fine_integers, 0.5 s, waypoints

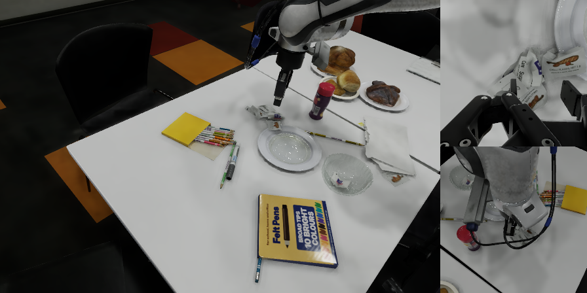R 724 -87 77, -5 6 -100, -54 84 8, 53. Camera 258 536 591, 54 -46 -70, -59 -80 8
72397,-8676,7727,8712,-29833,-1106,5316

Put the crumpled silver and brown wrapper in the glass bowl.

74758,-9430,6989,1976,-30708,-1720,5362
